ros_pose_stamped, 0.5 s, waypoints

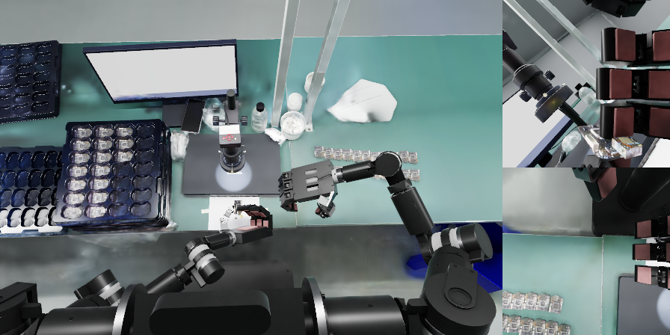R 361 -276 233, -79 30 -54, 62 45 -65, 74, tips -31 89 163, -12 167 191, -17 191 168, -15 210 139. L 424 -52 98, 64 20 -74, -37 93 -7, 0, tips -14 -101 156, -23 -89 112, -29 -107 89, -29 -126 65. Camera 60 -48 1466, 34 -2 -94, -4 -100 1
right_pose: {position: {x: 0.3609, y: -0.2763, z: 0.2334}, orientation: {x: -0.511, y: -0.714, z: 0.121, w: 0.464}}
right_gripper: {position: 0.0743}
right_thumb: {thumb_x: -0.0307, thumb_y: 0.0893, thumb_z: 0.1626}
right_index: {index_x: -0.0115, index_y: 0.1668, index_z: 0.1911}
right_middle: {middle_x: -0.0168, middle_y: 0.1911, middle_z: 0.1677}
right_ring: {ring_x: -0.0148, ring_y: 0.2102, ring_z: 0.1391}
left_pose: {position: {x: 0.4236, y: -0.0518, z: 0.0976}, orientation: {x: -0.188, y: 0.913, z: 0.037, w: 0.361}}
left_gripper: {position: 0.0000}
left_thumb: {thumb_x: -0.0144, thumb_y: -0.1007, thumb_z: 0.1556}
left_index: {index_x: -0.0226, index_y: -0.0892, index_z: 0.1125}
left_middle: {middle_x: -0.0295, middle_y: -0.1069, middle_z: 0.0886}
left_ring: {ring_x: -0.0286, ring_y: -0.1258, ring_z: 0.0645}

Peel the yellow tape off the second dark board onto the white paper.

right_pose: {position: {x: 0.3658, y: -0.2471, z: 0.2307}, orientation: {x: -0.511, y: -0.713, z: 0.121, w: 0.464}}
right_thumb: {thumb_x: -0.0310, thumb_y: 0.0890, thumb_z: 0.1630}
right_index: {index_x: -0.0120, index_y: 0.1664, index_z: 0.1908}
right_middle: {middle_x: -0.0171, middle_y: 0.1909, middle_z: 0.1675}
right_ring: {ring_x: -0.0153, ring_y: 0.2097, ring_z: 0.1388}
left_pose: {position: {x: 0.4262, y: -0.0540, z: 0.0883}, orientation: {x: -0.188, y: 0.913, z: 0.038, w: 0.361}}
left_thumb: {thumb_x: -0.0147, thumb_y: -0.1005, thumb_z: 0.1561}
left_index: {index_x: -0.0224, index_y: -0.0898, index_z: 0.1130}
left_middle: {middle_x: -0.0288, middle_y: -0.1063, middle_z: 0.0880}
left_ring: {ring_x: -0.0276, ring_y: -0.1252, ring_z: 0.0640}
